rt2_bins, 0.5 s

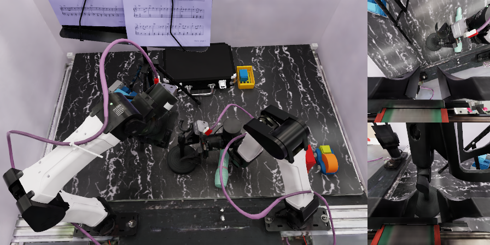R 228 54 66, -10 99 -5, 100 10 -1, 55. L 183 112 260, 45 -17 -88, -35 -94 0, 50. Camera -176 22 945, 51 2 -86, -2 -100 -4

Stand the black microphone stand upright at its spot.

0 127 128 128 127 128 128 255 128 129 129 127 127 128 114
